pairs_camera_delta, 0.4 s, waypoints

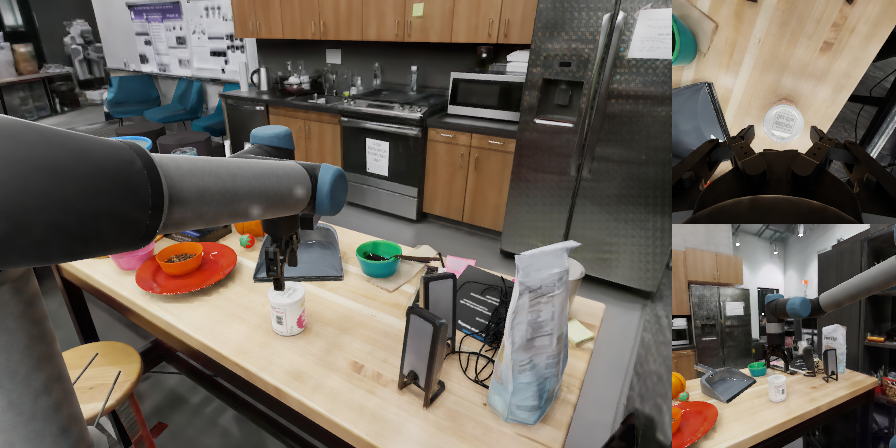R -102 105 898, 4 90 44, -20 43 -88, 85. Camera 611, -4 -90 -44

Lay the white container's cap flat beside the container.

position x=-3 y=+16 z=+10 rotation rx=-0.3 ry=+1.0 rz=+0.5
